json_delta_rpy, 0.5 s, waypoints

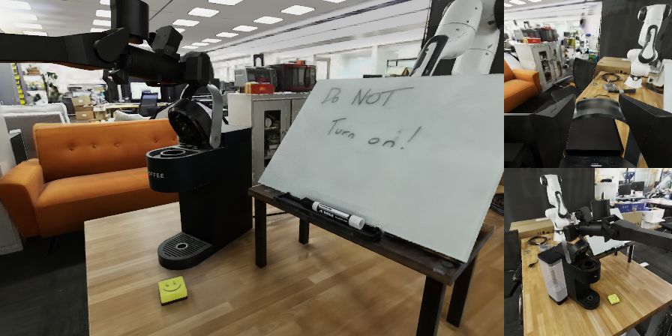R 640 130 438, 97 19 -15, 20 -98 1, 49. Camera 248 -476 416, 65 71 -28, 73 -68 -1

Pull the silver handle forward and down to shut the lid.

{"arm": {"position": {"x": -31.5, "y": -6.3, "z": 2.1}, "rotation": {"roll": -0.6, "pitch": 3.4, "yaw": 0.1}, "grip": 0.07}}
